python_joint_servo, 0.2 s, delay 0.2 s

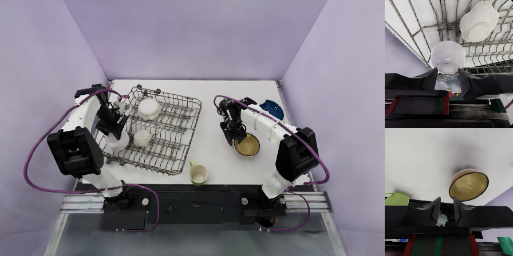R joints 26 98 76 -66 7 9, 256 -191 110, 8 -8 -99, 31 -95 10, 38. L joints 13 99 83 -72 1 32, 282 385 134, 4 -2 -100, -34 -94 1, 61. Camera -111 12 857, 51 0 -86, 0 -100 0
right.servo_j([0.458, 1.707, 1.320, -1.155, 0.118, 0.150])
right.gripper.move(0.038)
left.servo_j([0.219, 1.734, 1.453, -1.265, 0.024, 0.565])
left.gripper.move(0.061)

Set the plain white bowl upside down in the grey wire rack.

right.servo_j([0.457, 1.734, 1.295, -1.174, 0.154, 0.170])
left.servo_j([0.217, 1.763, 1.449, -1.287, 0.002, 0.541])
left.gripper.move(0.047)
